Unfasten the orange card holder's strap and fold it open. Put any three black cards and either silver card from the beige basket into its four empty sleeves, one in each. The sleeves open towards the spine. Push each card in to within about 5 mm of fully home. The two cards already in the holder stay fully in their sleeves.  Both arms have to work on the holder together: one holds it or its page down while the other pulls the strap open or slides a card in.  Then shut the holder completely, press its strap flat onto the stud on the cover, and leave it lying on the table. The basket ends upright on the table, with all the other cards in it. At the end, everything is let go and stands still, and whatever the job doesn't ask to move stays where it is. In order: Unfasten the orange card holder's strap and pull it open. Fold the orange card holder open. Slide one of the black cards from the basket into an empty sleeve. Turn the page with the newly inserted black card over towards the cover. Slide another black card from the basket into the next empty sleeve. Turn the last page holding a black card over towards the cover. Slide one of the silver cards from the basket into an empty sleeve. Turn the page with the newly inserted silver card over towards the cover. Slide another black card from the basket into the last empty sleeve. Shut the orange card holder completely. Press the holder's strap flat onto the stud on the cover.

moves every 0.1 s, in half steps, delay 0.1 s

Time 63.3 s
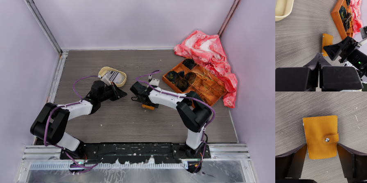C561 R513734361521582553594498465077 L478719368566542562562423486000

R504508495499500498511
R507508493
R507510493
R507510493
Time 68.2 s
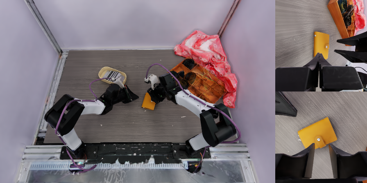C561 R519725364447575540562501579037 L497725366569543558562423484000

R486508493502464506500 L527500501502498499500
R487508494500468507500 L525502498
R486506497500470507500 L524504496
R486504497501472509500 L523504495
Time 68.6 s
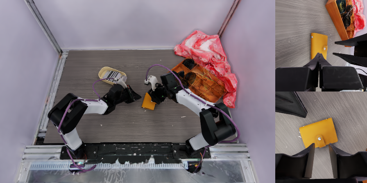C561 R519725363443574535552501585037 L500725366569543559562423484000

R486506497500476507500 L520502494
R488506496501464509500 L514500496
R488506496501454509500 L508498497
R489506498501458509500 L508498497
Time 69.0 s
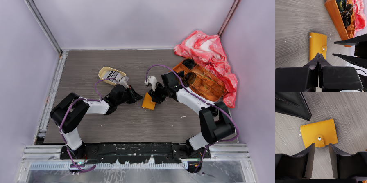C561 R519725364439574529543500590037 L502726366569543559562423484000

R487506492501468509500 L508500497
R484506486498478508500 L505500497
R485506488498484508500 L503500498
R486504490497486509500
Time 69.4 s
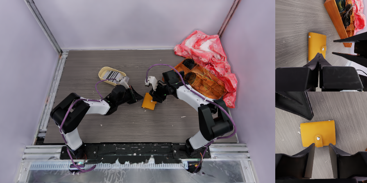C561 R519725364437574525535499594037 L503726366568543559562423484000

R486504493497488509500
R487504494497490509500
R491504497497494507500
R494500499
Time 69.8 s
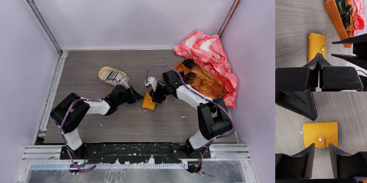C561 R518726363434572520531501595037 L503726366568543559562423484000

R497498502
hold
hold
R500500504
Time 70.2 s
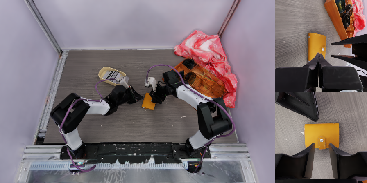C561 R517726363433571519530502595037 L503726366568543559562423484000

hold
hold
hold
hold
hold
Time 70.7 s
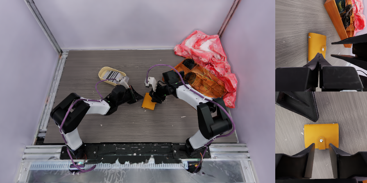C561 R517726363432571520530502595037 L503726366568543559562423484000

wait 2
R497512499 L507510496
R493522500500498500500 L515520493500498500500
R488532500 L521530491
R488538496499496498500 L519534492500494500500
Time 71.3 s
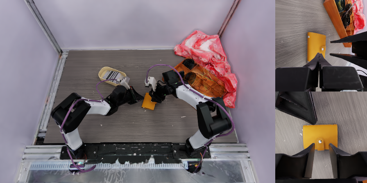C561 R516727365432570521530501596037 L505728365569542559562423483000

R489534490 L513526499500494500500
R494532487 L507518503502494499500
R495530482 L500516504
R497528481496496498500 L499516506
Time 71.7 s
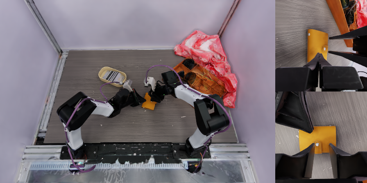C561 R516730366432570521530500596037 L507731364568543560562423484000

R496528479495496496500 L497520502
R496528479495496496500 L496524500
R498528478495496496500 L494522499
R498526478496496498500 L493520497
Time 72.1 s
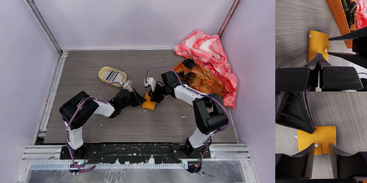C561 R516731366432570521530500596037 L507733365568542561562423484000

R498522478496496498500 L493516497
R498520478496496498500 L492514495
R498518478496496498500 L492514495
R498518478495496496500 L492514495
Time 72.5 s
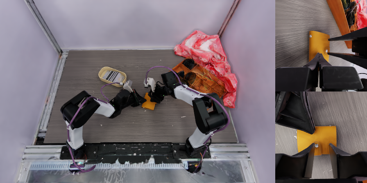C561 R516732366432570521530500596037 L508733365568541561561423483000

R499516479495496496500 L492514495
R496512483 L492514495
R497512485 L493514497
R499512484 L495514496
